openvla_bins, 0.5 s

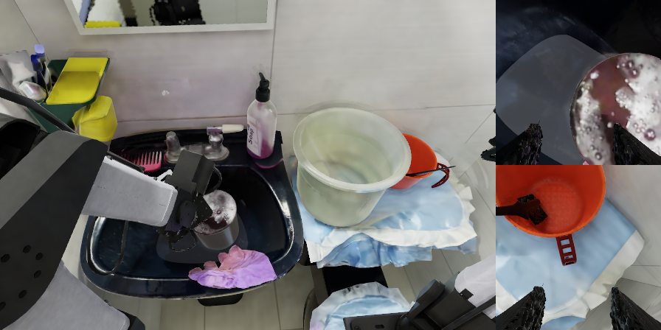R 520 -34 630, -34 18 92, 68 -63 38, 46. L -138 116 659, -14 22 97, 79 -56 24, 49. Camera 667, 1 -62 -79

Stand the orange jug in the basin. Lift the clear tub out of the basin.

136 127 143 122 118 105 126 128 128 128 128 128 128 137
